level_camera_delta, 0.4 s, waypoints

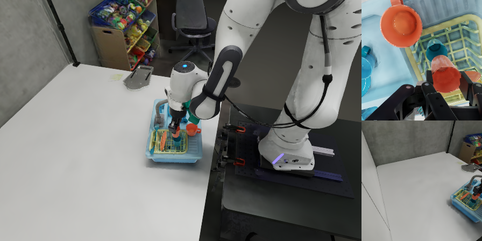R -24 727 569, -10 99 2, -36 -2 -93, 40. Camera 908, 0 76 65, 100 0 0

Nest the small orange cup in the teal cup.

R502516500501501499461
